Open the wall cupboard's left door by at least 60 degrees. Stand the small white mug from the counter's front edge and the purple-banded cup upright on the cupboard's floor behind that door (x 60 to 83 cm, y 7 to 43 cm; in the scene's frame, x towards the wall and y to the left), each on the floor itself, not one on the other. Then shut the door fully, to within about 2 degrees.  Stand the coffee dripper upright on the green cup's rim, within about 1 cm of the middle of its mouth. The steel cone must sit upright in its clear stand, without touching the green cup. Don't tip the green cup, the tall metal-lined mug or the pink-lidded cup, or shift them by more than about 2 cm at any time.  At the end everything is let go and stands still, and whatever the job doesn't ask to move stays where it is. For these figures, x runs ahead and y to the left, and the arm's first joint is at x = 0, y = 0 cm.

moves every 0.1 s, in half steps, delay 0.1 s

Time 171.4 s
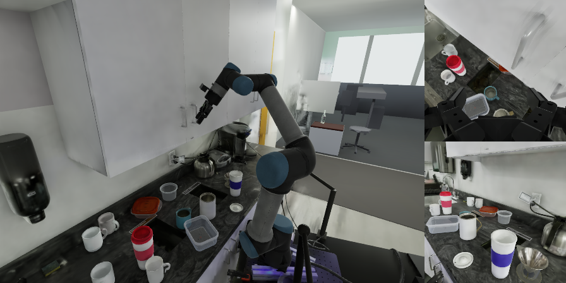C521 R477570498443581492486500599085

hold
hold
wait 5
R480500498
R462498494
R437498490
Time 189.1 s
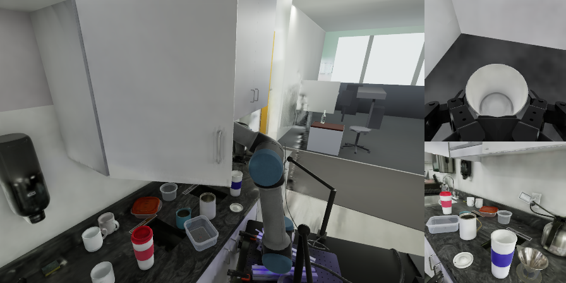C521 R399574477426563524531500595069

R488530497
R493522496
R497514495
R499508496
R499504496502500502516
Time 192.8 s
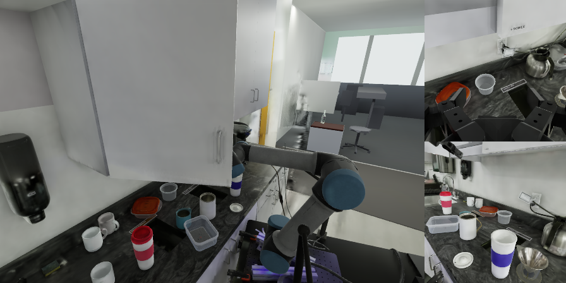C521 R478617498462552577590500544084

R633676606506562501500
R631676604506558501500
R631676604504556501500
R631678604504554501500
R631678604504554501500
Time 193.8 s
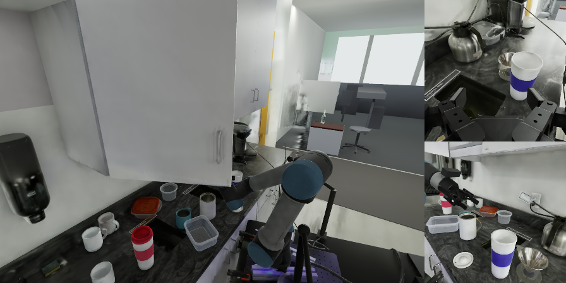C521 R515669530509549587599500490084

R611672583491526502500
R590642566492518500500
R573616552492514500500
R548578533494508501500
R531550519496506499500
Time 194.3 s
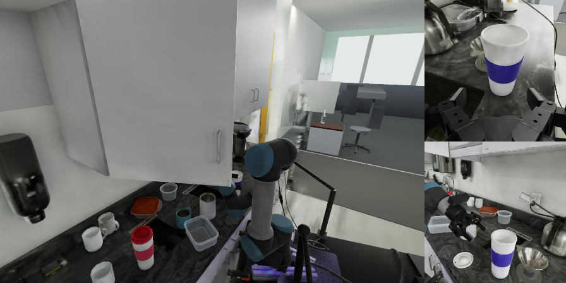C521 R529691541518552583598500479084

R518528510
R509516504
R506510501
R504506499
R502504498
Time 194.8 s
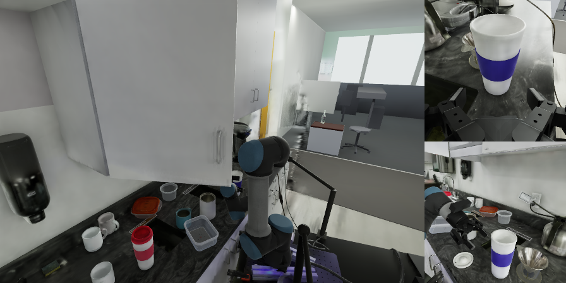C521 R531694542519553583597500477084

hold
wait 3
R502518511
R506536522
R509566543
R514592560
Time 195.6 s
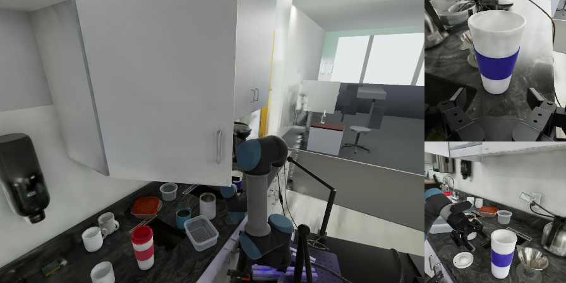C521 R531696543520553582597500477084

R515590573
R516580579
R517556581
R519536584
R516522577
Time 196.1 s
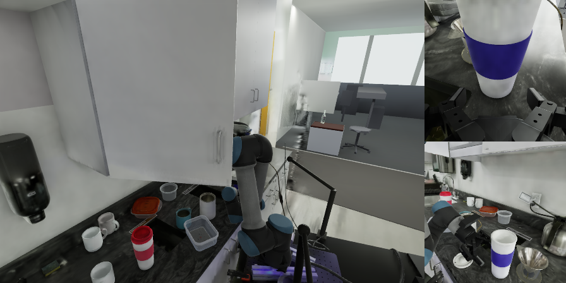C521 R533708553520553582597499477084

R515512571
R511506552
R507502534
R504500521
R499498512
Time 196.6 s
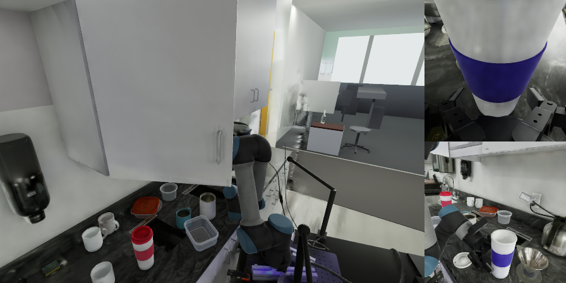C521 R536710562520553582597499477084

R499498506
hold
hold
hold
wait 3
R500500498500498502460
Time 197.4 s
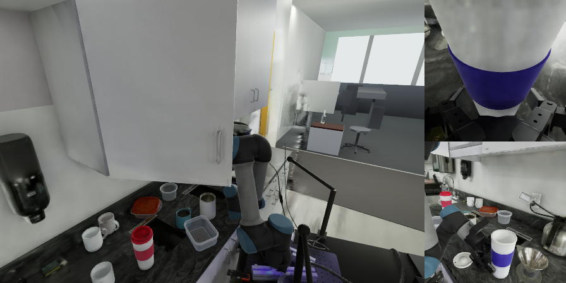C521 R536710563519553583597500477084

R500500498500498502460
R500500500500498502460
hold
R500482500500500500460
R500466498500500500460
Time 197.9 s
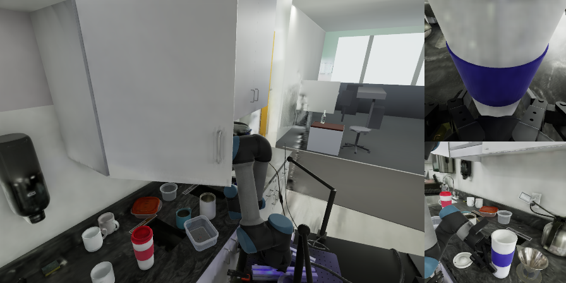C521 R536710563518553583598500478070

R495432487500502500460
R489404477500502500460
R473374455
R457352435
R442336416
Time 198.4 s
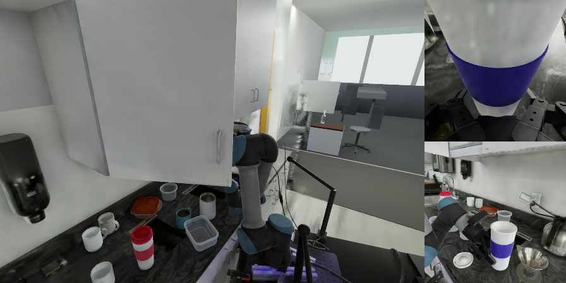C521 R534698559519554582597500478070

R431328403
R425322394
R424320389
R422318387502498500490
R420316385
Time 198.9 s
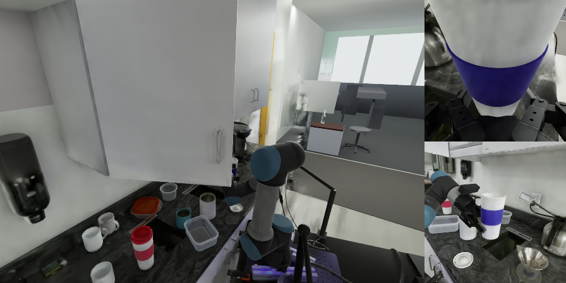C521 R524676546519554582597500477070

R419316384502488500490
R417316384502482500490
R415318383502470500490
R413320383502460500490
R409322382502446500490
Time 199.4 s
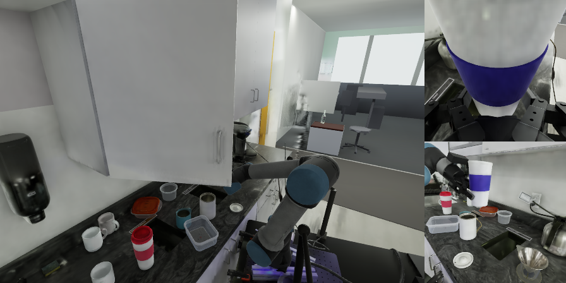C521 R510647528511554583599500486070

R407324380502436500490
R403326379502428500490
R401326379502424500490
R399326382502420500490
R396326384502418500490
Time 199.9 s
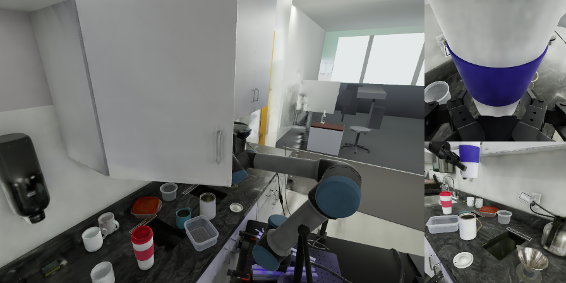C521 R497625512485554583599500517070

R393324387502416500490
R391324389502414500490
R388324392502414500490
R388322394502412500490
R392332401502418502490
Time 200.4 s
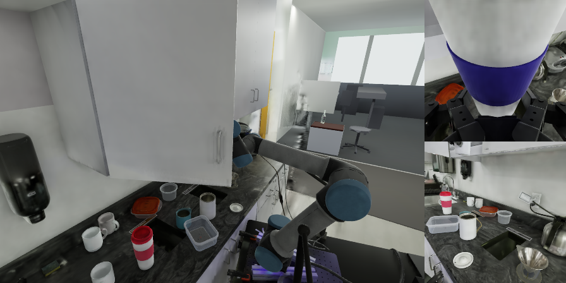C521 R479597494449554567579501561070

R399344407502422502490
R418372425502436502490
R433398441502448500490
R455430462502466500490
R472456478502480500490
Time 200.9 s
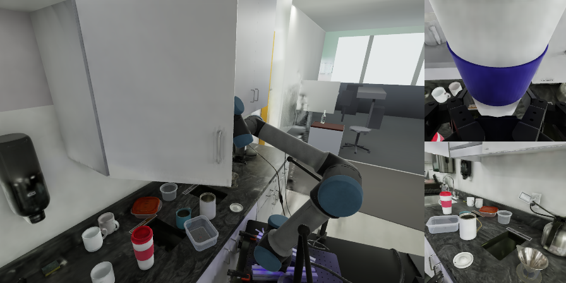C521 R466577482428553545554501584070

R484476488502490500490
R493488496
R496492499
R498496502
R498496502
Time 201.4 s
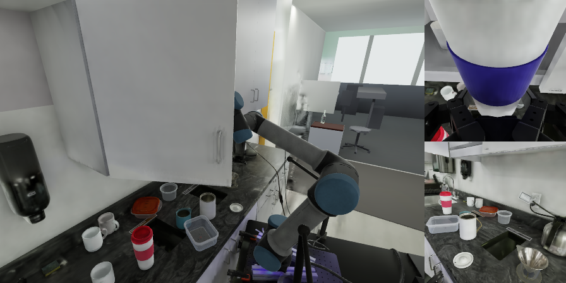C521 R464574481426553542550500587070

hold
hold
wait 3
R484502509
R467502520
R434504541
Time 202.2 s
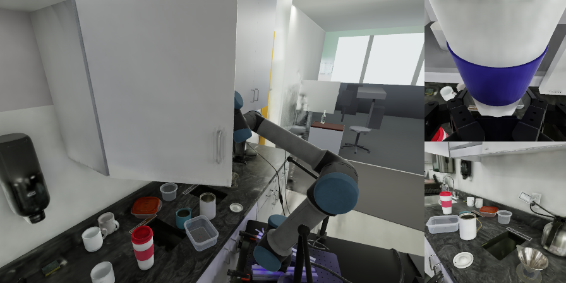C521 R463574482426553542550500587070

R406506557
R380506574
R361508585
R350508590
R345508593
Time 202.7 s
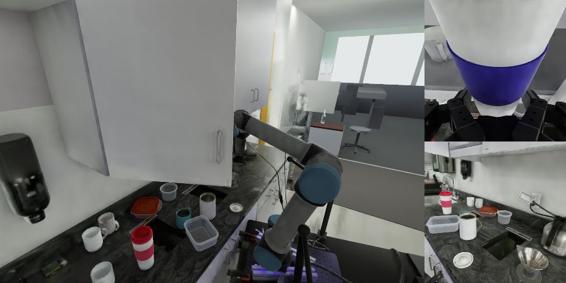C521 R447575492426553542550500587070

R347508592
R350508590
R373516577
R394522563
R427532544
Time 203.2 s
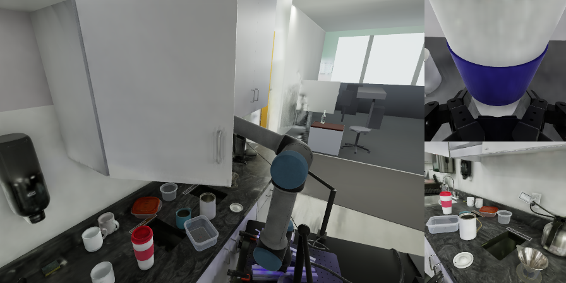C521 R427577504426553542550500587070

R451538528
R472538516
R484536509
R493528505
R496520501
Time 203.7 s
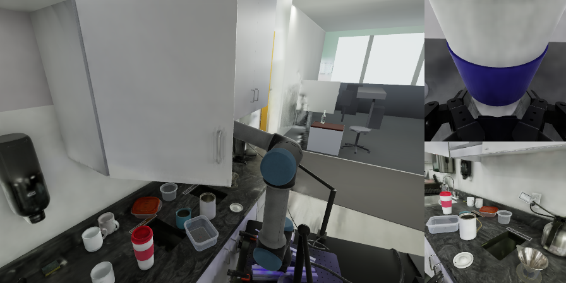C521 R420581508426553542550500587070

R498514500
R498508500
R498506500498500500516
R500504500498500500516
R500504500498500500516
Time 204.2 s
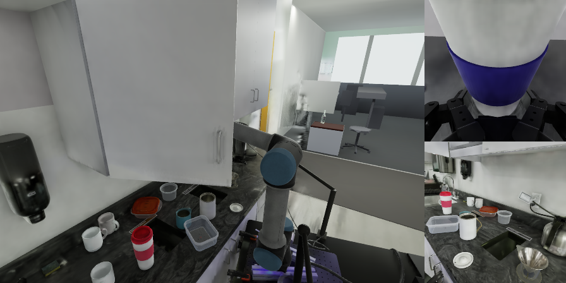C521 R420583508426553542550500587070

R500502500498500500516
R500502500500500500513
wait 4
R519498490
R537496479
R563494464
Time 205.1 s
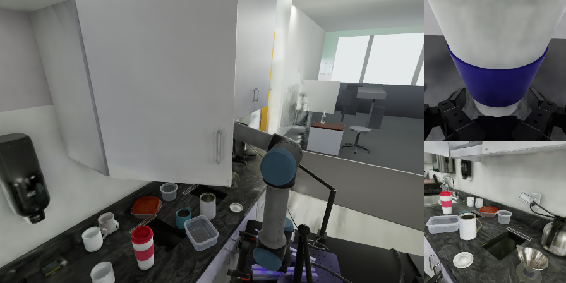C521 R420584508426553542550500587085

R586492451
R607492441
R621490432
R642490418
R661488408
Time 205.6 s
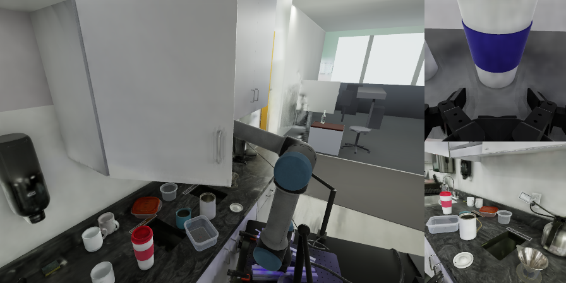C521 R433583501426553542550500587085

R666488405
R663490406
R638492421
R612494436
R575496457
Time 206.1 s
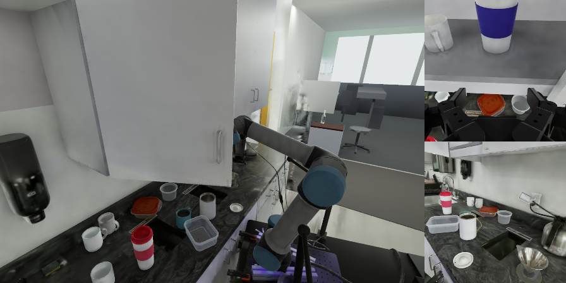C521 R457581486426553542550500587085

R547496473
R526498485
R514498493
R507498497
R504498499
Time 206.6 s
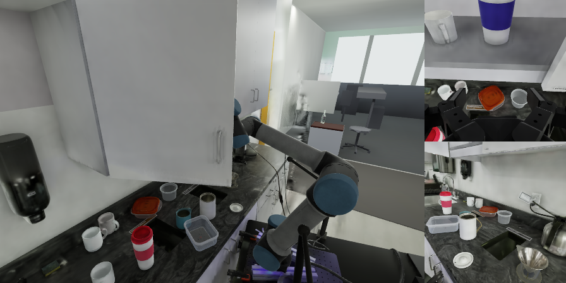C521 R463581483426553542550500587085

hold
hold
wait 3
R517498487498504500493
R536498477498506498493
R574494452498512498477
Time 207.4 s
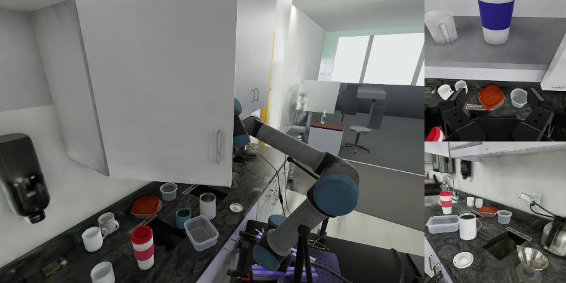C521 R464581483426553542550500587085

R607492431499516496477
R640492411497522495465
R663490398497524495466
R677490389497528495461
R686490385497528495464
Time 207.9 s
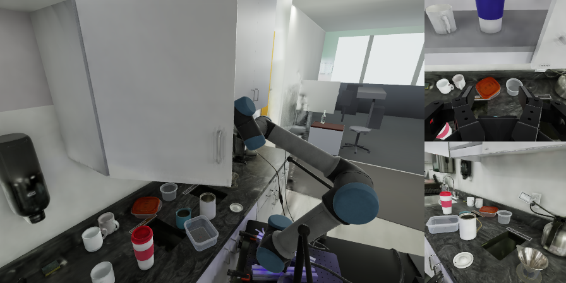C521 R480580472432555548558500582055

R686492376497526495460
R684494370497522495463
R672500359497516495474
R661504349497510495479
R646512337498500498492
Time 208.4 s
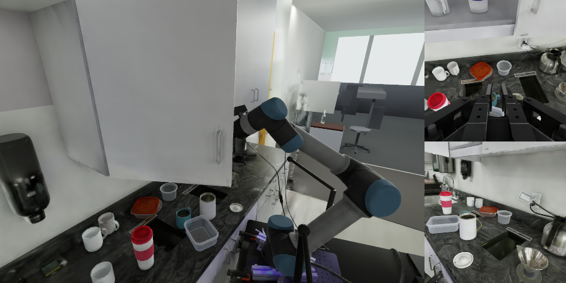C521 R507580453441559554568500574009

R632518326498494498500
R611528317502490500500
R595536308503490503500
R559550300510498510500
R529562298517506516496
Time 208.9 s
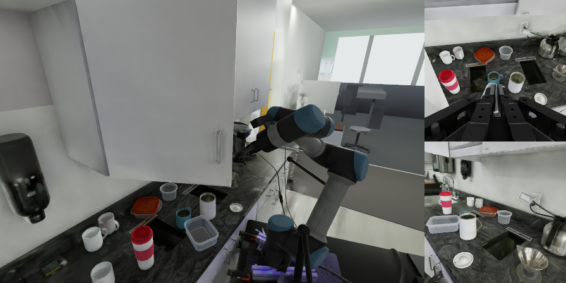C521 R526585424441562553567499575004

R489568314522518523514
R459572332527524528500
R449562366525524528500
R447554396522522523500
R459536432515514517491
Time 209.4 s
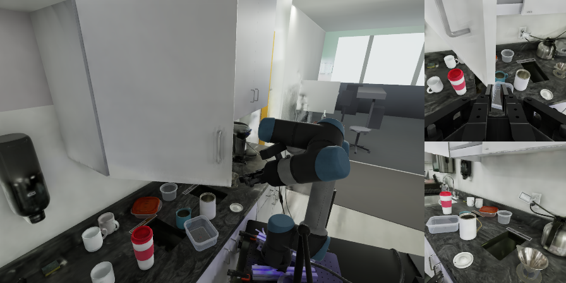C521 R524594401441550564573499568016

R474522458510508510486
R485512476505504507486
R493506486503502505486
R496502491
R497500493
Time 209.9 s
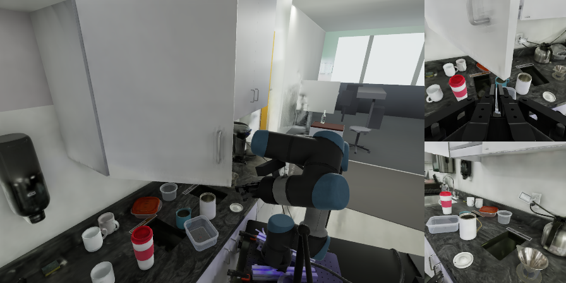C521 R520598395442543570577500564004

R499500494
R499500496
hold
hold
hold
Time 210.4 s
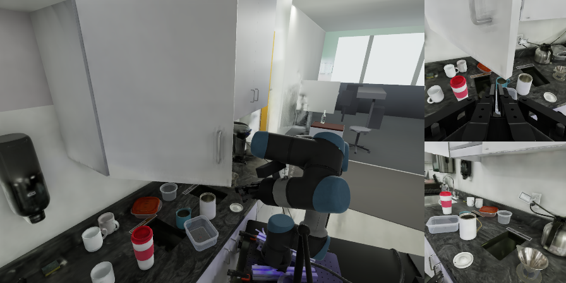C521 R519598394442542570577500564004

hold
R486500517
R472500535
R453500557
R441502575
R439502583
R445502584500500498496
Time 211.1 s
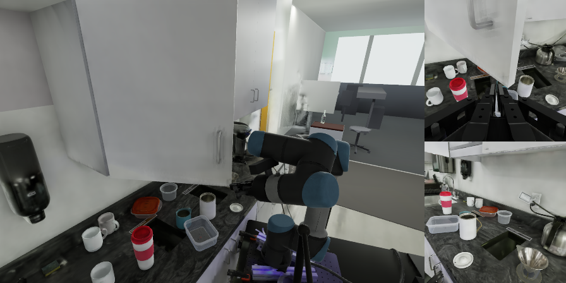C521 R515598399442542569577500564004

R459502575500500498514
R475500568
R487500561
R496500558
R499500571500500500491
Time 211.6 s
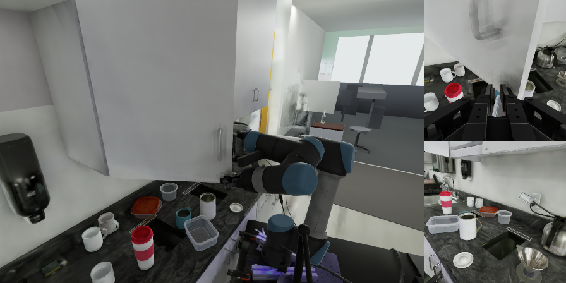C521 R509598410442543569576499565016

R502502586500500500486
R499502616500500500486
R496502642500502500486
R487502665
R481502682
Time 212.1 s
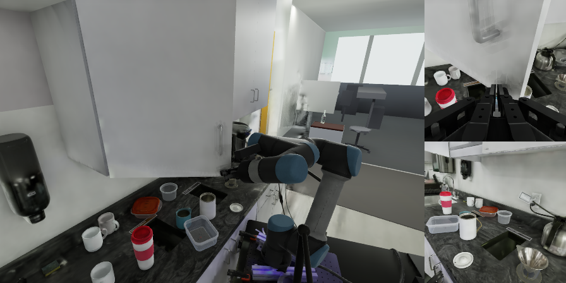C521 R508598426442543569576499565004

R471502690
R465500693
R454500693
R445498691
R433496686
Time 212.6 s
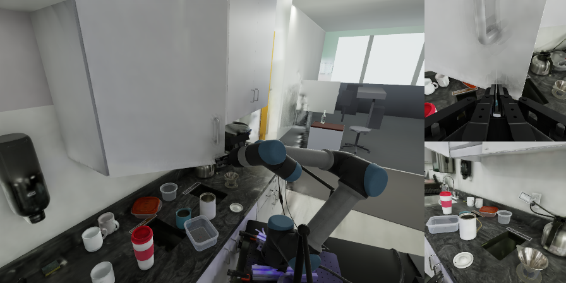C521 R502599454443545569577500564004

R424496682
R413496678
R403496674
R392498667
R385502662
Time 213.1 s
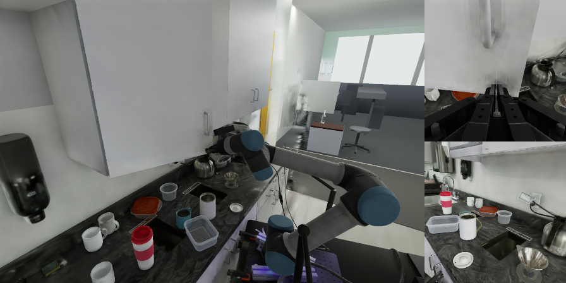C521 R489598480442543569577500564004

R385502645
R388502629
R401502610
R411502591
R425502572
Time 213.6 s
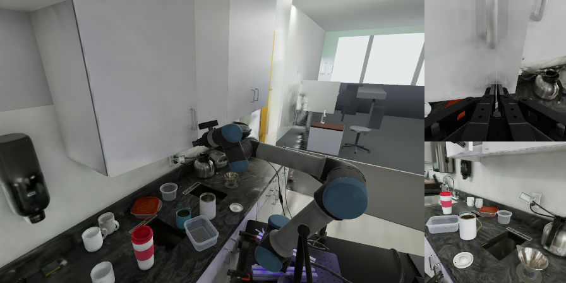C521 R474598498442543570577499564004

R434500557
R448500544
R458500534
R472500525
R484500515
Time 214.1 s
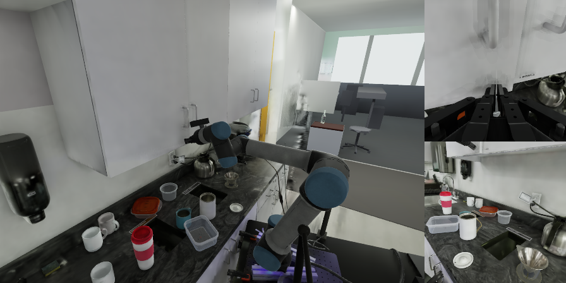C521 R464598506442543570577499564004

R492500510
R497500505
R499500504
hold
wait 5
R519506488
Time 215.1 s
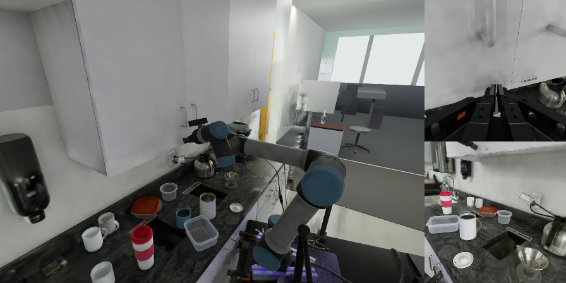C521 R463598508442543570577499564004

R538510475
R563542491500504502518
R582574509502508502518
R571608558503512503540
R556632600505516503540
R543646632505518503540
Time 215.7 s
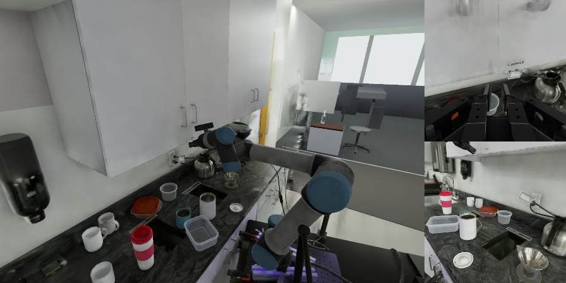C521 R471606509444542571579500562020

R537654649505520505540
R549662654503516503540
R564666651502512502540
R591664636500504500530
R613664622498498498523
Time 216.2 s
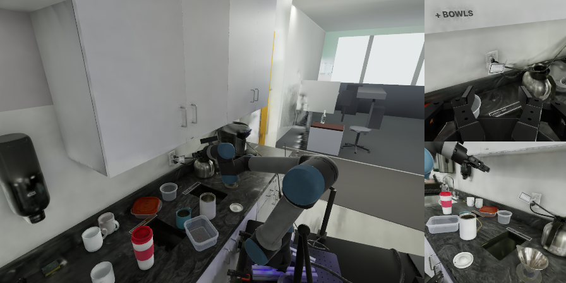C521 R477628531449539577584500555068

R635660607497492497511
R647656595495488495500
R655652589493486494500
R658650583493484494500
R660650582493484496500
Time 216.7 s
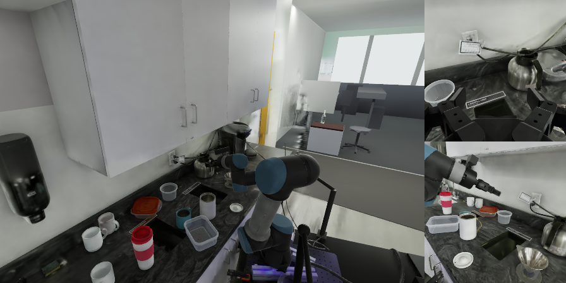C521 R497652548447541574581499558085

R661648580493482496500
R661648578493482496500
R661648578493482496500
R659650577493482496500
R657654577491482496500
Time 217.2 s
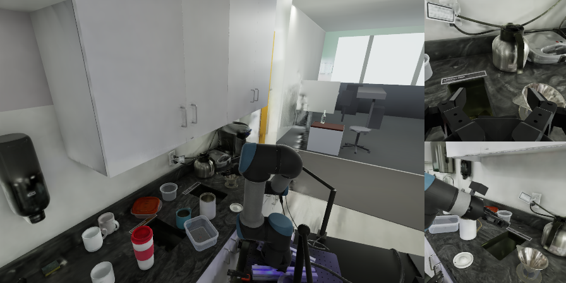C521 R523676562442547567575499566085

R648648571491484496500
R639644567491484496500
R615618555493488496500
R591596544495490497500
R562564528497494497500
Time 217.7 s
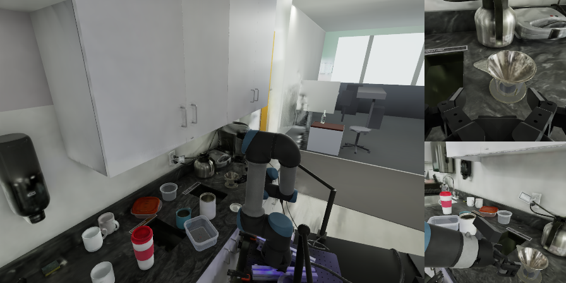C521 R544697573438551560569500572085

R535540516
R519522508
R507512504
R504506501
R500504500
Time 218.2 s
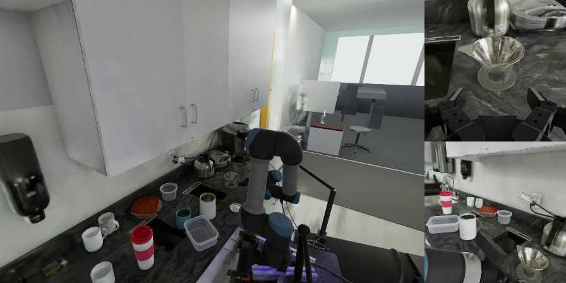C521 R548701575438552559568500573085

hold
hold
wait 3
R490514510
R479530520
R459554536
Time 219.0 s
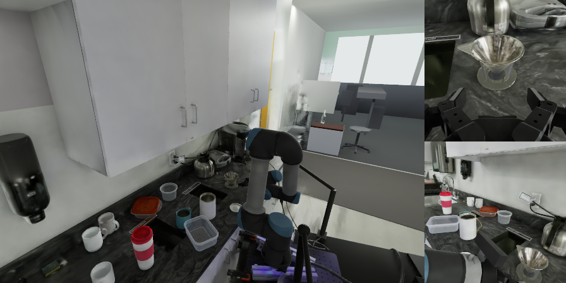C521 R548702575438552558568500573085

R444574551
R436572558
R434562561
R434544559
R434530559
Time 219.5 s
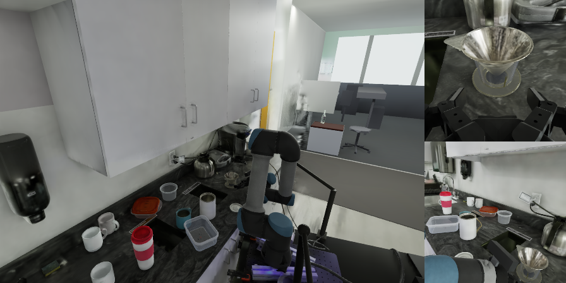C521 R540712583438552558568500573085

R442518553
R447510546
R462506533
R475502521
R485502511
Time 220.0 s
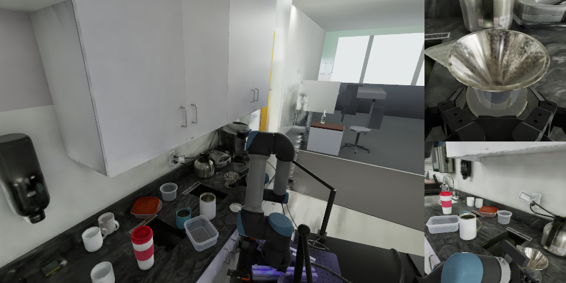C521 R533714590438552558568500573085

R492500507
R495500503
hold
hold
hold
